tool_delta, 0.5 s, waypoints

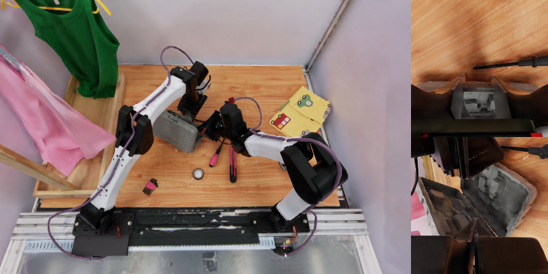R -19 750 430, -64 51 58, 56 82 -10, 0. L -53 812 533, 10 98 19, 87 1 -49, 39. Camera 844, 1 88 47, 100 -2 0

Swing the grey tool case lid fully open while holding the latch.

R498509500496500501500 L499496500500500499489
